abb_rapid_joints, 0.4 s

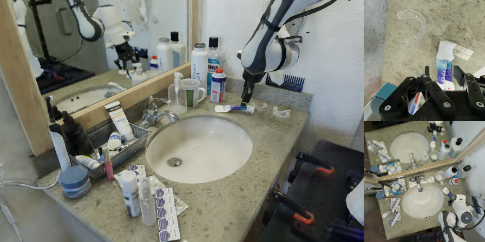R joints -32 26 0 -132 -1 175 -58, 502 -303 53, 23 -14 -96, -41 88 -23, 50. Camera 112 573 503, 55 -66 -51, -77 -64 -1
MoveAbsJ [-31.7,26.4,0.4,-132.5,-0.8,174.9,-57.8], vmax, fine, tool0;
g_MoveTo 49.6;

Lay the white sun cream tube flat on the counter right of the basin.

MoveAbsJ [-24.5,21.0,-0.4,-131.1,0.4,166.7,-49.3], vmax, fine, tool0;
g_MoveTo 50.1;
